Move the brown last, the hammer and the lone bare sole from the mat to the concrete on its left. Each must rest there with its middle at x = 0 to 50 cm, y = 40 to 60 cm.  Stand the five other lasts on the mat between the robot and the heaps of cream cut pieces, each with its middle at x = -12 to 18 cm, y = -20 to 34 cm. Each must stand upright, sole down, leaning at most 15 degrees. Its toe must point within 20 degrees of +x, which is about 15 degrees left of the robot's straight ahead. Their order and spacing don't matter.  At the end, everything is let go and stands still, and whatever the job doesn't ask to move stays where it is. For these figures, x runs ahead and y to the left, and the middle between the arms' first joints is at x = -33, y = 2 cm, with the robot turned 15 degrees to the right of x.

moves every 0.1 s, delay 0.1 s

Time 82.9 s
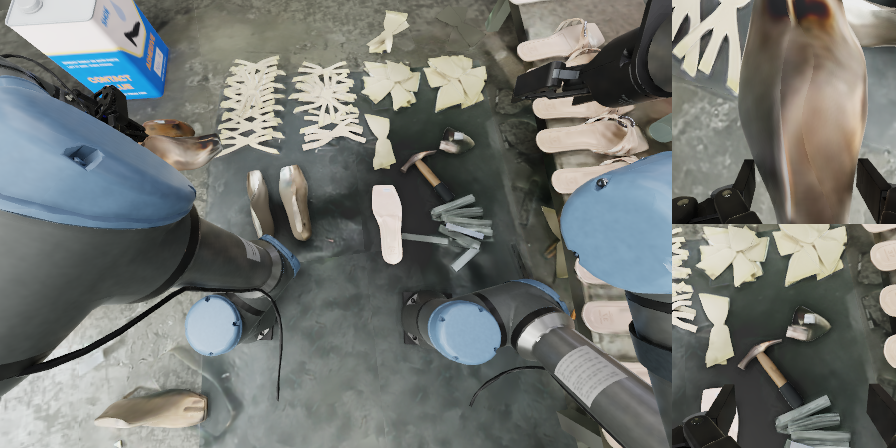C576 R580588323503589546600500494087 L387651332532595502540488409070

L578499508502473501490
L578499499502471502490
L578499494502469502490
L576500486502467502490
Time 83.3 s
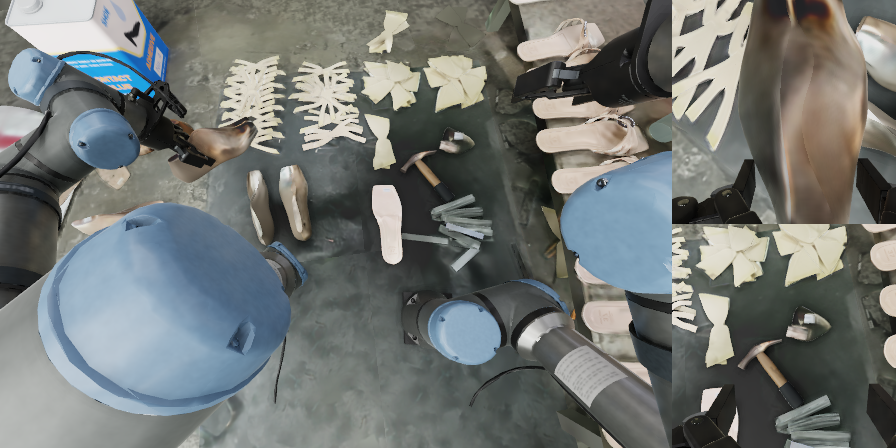C576 R580588323503589546600500494087 L416650334527595515569491428070

L575500481501466502490
L574500476501466503490
L573500475501466503490
L574500478501468503490
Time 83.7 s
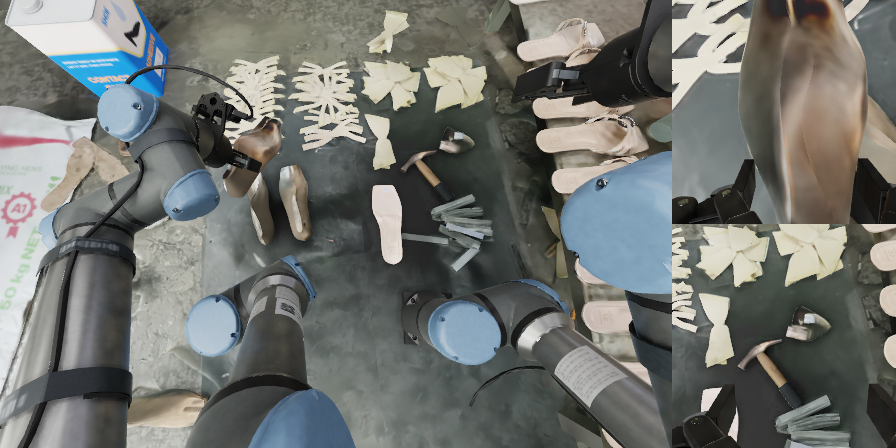C576 R580588323503589546600500494087 L443650327515596525593495464070

L575500482500469502490
L576503486500471502490
L575507486500473502490
L565513488500478502490
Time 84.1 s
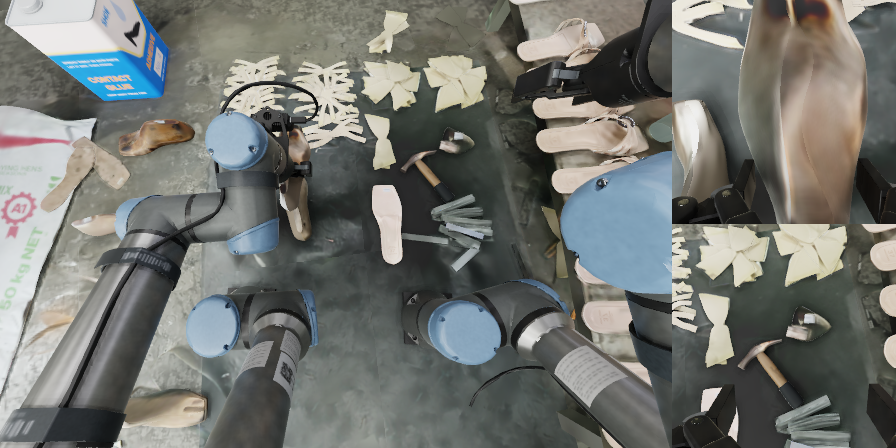C576 R580588323503589546600500494087 L474652319499596529600499507070

L557519488499481502490
L539526491499487501490
L529528493500491501490
L515529496500496500490
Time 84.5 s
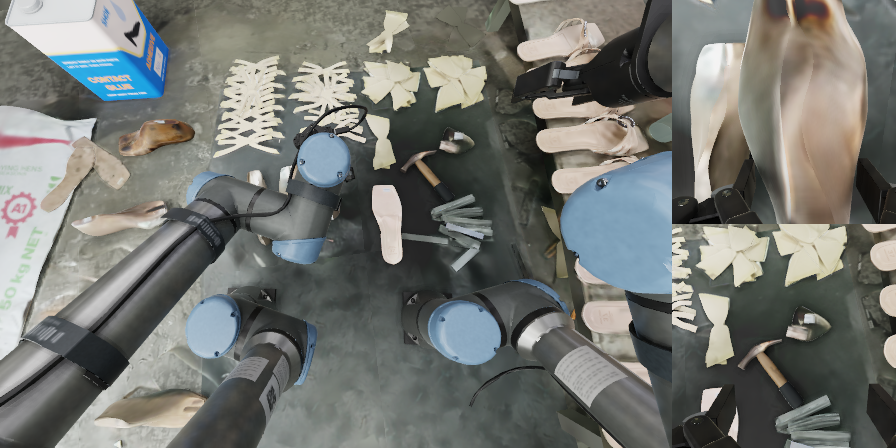C576 R580588323503589546600500494087 L490658315493596528597500524070

L511530497
L505523499
L504517499
L502508500
